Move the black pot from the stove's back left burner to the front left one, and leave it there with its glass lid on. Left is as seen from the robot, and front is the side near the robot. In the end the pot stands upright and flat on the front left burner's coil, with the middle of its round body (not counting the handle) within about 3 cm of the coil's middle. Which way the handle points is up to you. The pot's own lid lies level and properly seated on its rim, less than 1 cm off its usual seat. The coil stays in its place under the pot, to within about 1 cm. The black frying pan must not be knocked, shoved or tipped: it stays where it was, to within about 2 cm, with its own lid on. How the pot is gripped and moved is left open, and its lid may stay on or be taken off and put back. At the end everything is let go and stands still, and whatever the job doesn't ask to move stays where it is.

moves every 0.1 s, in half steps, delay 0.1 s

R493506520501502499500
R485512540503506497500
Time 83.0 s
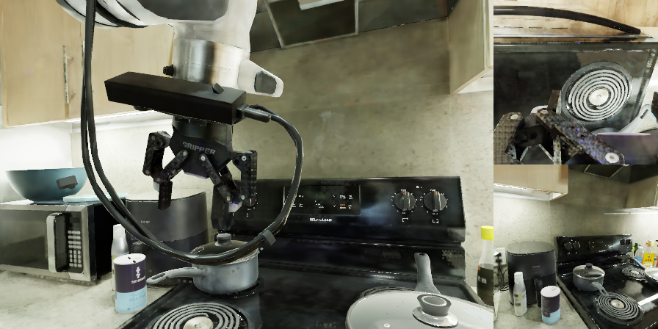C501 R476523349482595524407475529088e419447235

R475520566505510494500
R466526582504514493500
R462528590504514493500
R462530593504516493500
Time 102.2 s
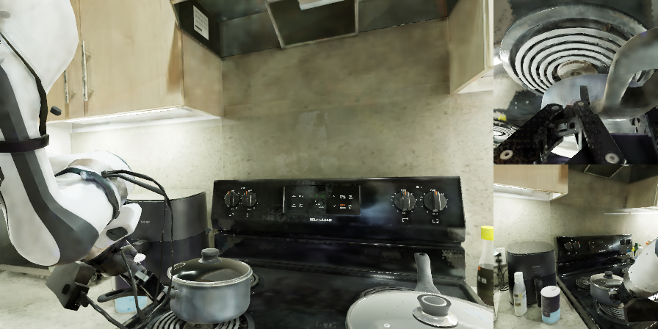C501 R449572400545579542430502571037e430439294

R499502504
R499504501
R499504501
R496504496
R492504488500500500490
R487504472501502499490
R482504457
R476504443503504497490
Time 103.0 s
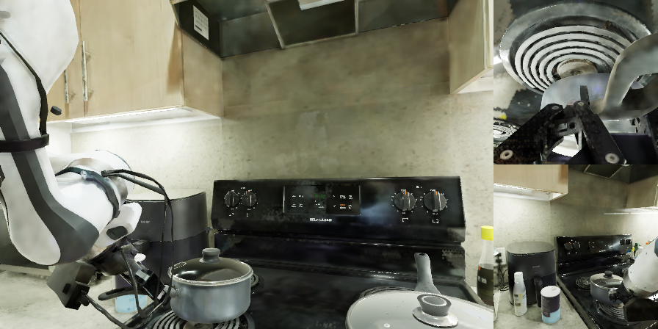C501 R449571400545579542430502571037e430439294

R472504429506504497490
R471506422507506498490
R470508419508506497490
R476512425507506495490
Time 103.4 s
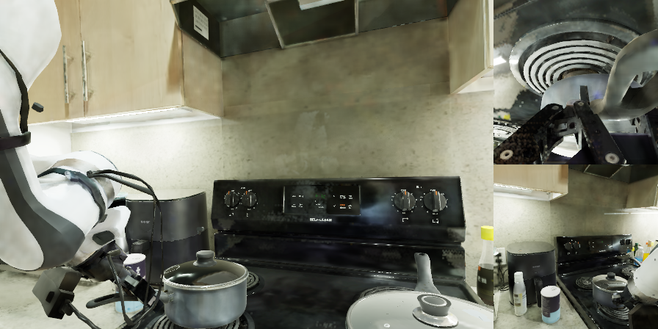C501 R446572394546578542431502572037e428438291

R480514433508504494490
R486516444508504494490
R489518455508502494490
R494516465507502495490
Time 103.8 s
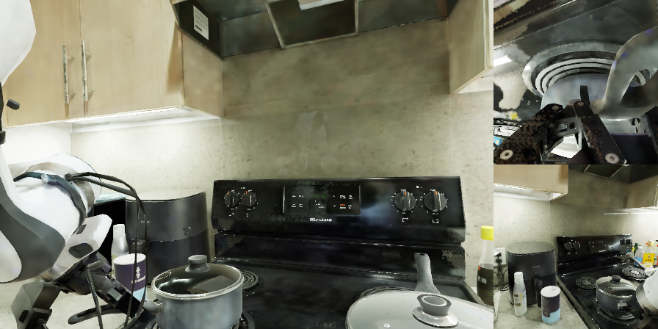C501 R444574388549576543432502573037e426438287

R496516472506500497490
R497512476
R498510479
R498510482503500500528
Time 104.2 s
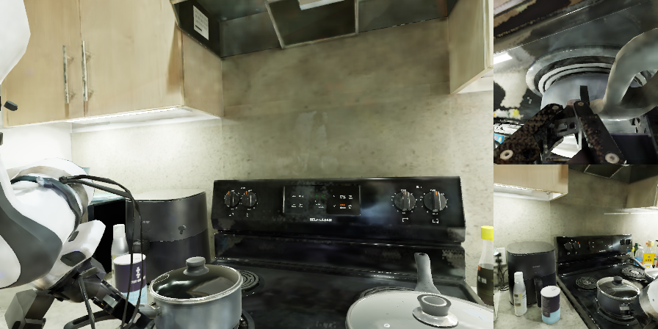C501 R444574386550574544432502574037e425438287

R498510482503500500528
R498510482503500500528
R493510481501500501519
R493510483501500501510
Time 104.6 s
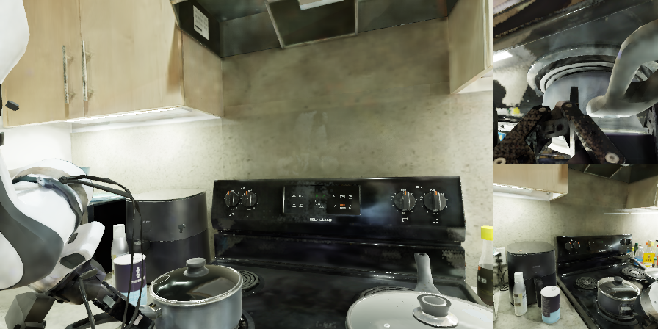C501 R444575385551573545432502574060e425438287

R494506489
R497502494
hold
hold
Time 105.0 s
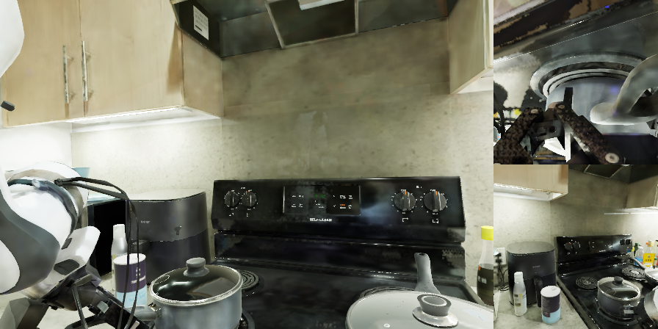C501 R443576383551573546432501574065e425438286

hold
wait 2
R494490497499500501523
R490476493499500501523
R481452485499500501520
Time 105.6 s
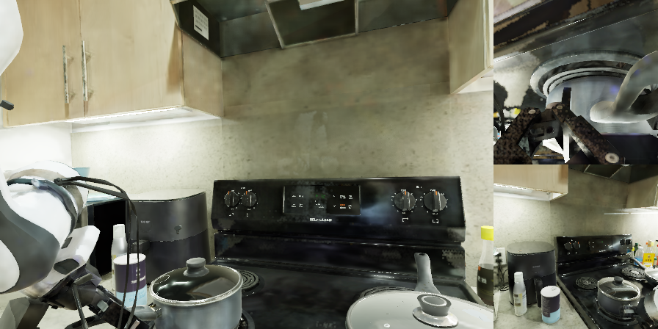C501 R443575384551573546432501574073e424438285

R475430477499500501510
R473412473
R476400473
R483406474
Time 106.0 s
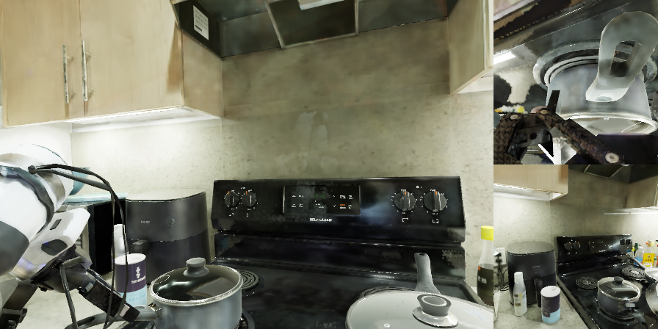C501 R440567382552573545434501575088e421437275

R489414476501496501500
R498436479
R502454483
R505474486
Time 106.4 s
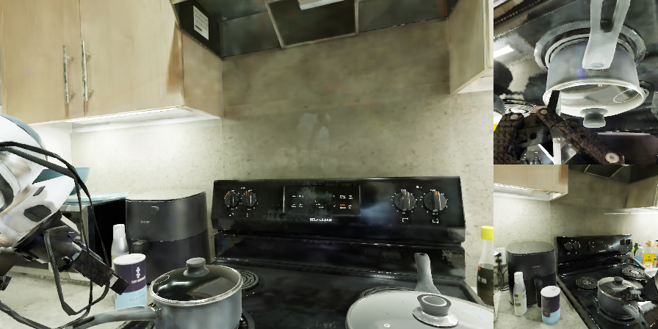C501 R437555381551572547433499574088e418439259

R505488488493498502500
R505498491493498502500
R505502494493498502500
R504502496493500502500
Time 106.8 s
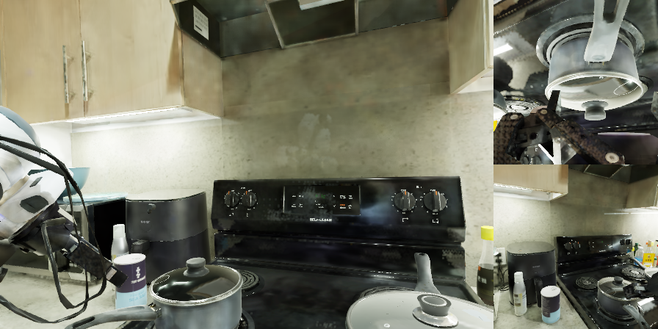C501 R437552379551572548433498574088e418440254

R503502497493500502500
hold
hold
hold
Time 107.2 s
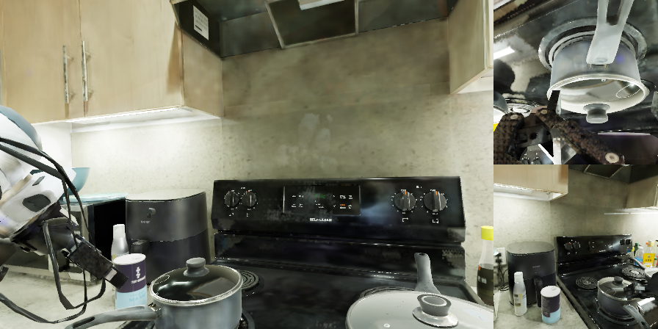C501 R438552379550573546433499574088e418440253

hold
hold
hold
R500498503
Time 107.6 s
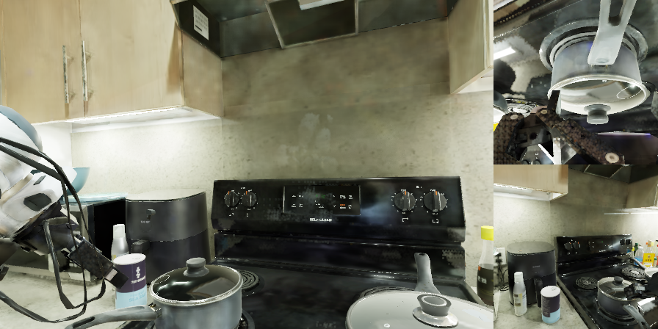C501 R438552378550574546433500574088e418440253

R500498503
R499498504
R499498504
hold
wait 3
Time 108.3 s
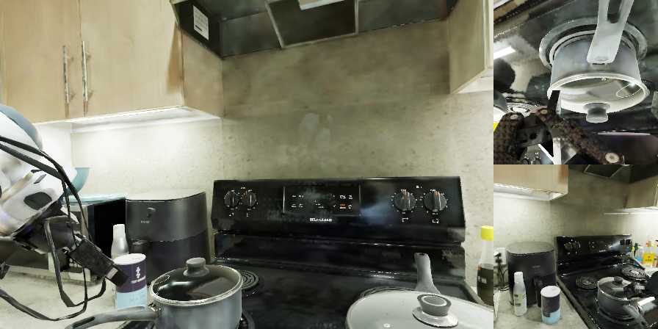C501 R438552379550573546433499574088e418440253

hold
hold
hold
hold
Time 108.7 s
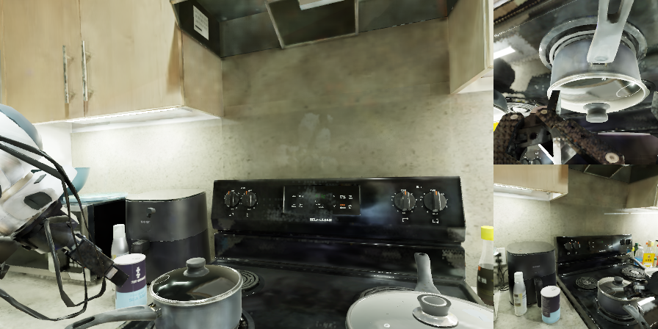C501 R438552379550573546433499574088e418440253

done
